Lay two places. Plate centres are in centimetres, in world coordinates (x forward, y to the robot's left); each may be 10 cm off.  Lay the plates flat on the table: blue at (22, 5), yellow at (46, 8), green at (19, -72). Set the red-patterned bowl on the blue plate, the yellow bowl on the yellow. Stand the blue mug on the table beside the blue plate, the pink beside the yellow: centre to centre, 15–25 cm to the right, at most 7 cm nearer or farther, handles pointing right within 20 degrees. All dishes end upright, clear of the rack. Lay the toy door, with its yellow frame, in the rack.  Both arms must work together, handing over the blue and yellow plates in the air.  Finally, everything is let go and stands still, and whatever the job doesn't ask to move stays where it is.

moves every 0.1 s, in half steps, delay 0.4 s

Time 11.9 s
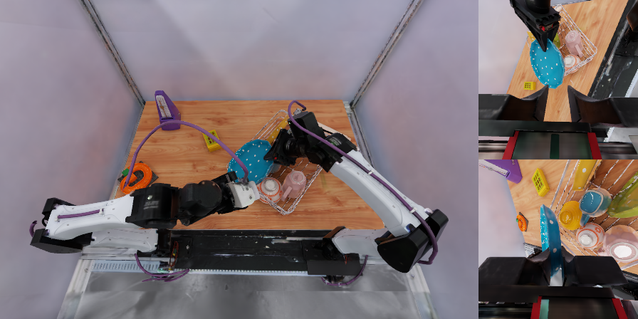C561 R520656341458577548582555484018 L498644307569548555535544418043

R451426507517490533490
R454426507517490533490
R455426506518490532490
R454426504518490532490
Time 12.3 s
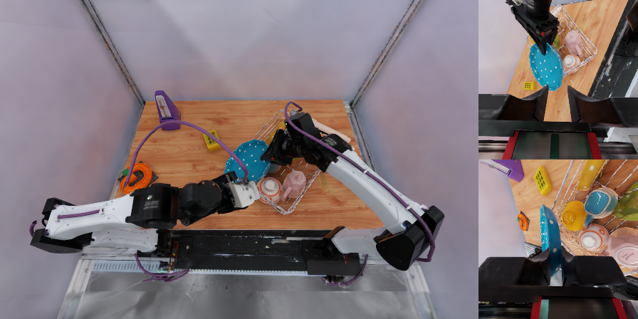C561 R518657341456577547582556485018 L498644308569548555535544418043

R457428504517490530490
R465434505516492526490
R477442506514494520490
R486450509514496514490
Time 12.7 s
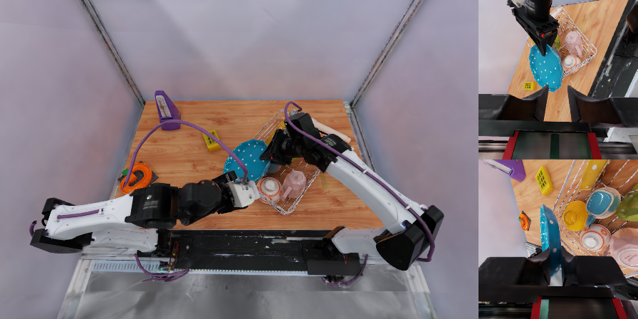C561 R517656341455576547581557485018 L498644308569547555535544418043

R492460509513498510490
R496470508509500505490
R499480508507500502490
R501490507
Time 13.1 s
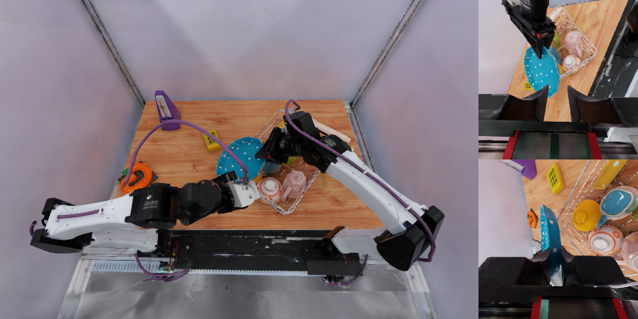C561 R513653341447570547576564489018 L498644308569547555535544418043

R501500504
R504508502
R504510502
R504508502
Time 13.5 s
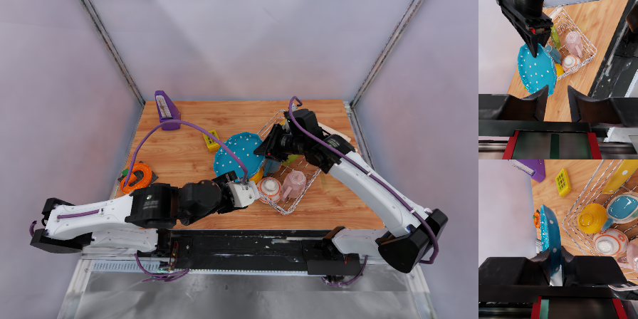C561 R512648342443566549573568493018 L498644308569547555535544418043

R504508502
R504508502
R503508500
R503508500
R503508500
R503508500
R503508500 L490520516508504509500
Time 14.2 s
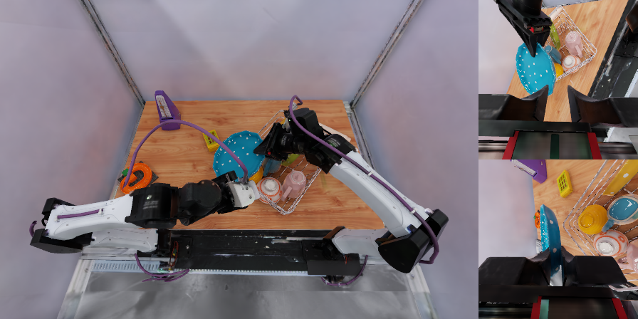C561 R512647342443565550573568494018 L498644308569547555535544418043

R503508500 L484536528513508515500
R503508500 L481546531514510520500
R503508500 L488550530512512518500
R500508500 L502540524510514512500
R500506500 L511534520508514506500
R502506499 L511530517507512505500
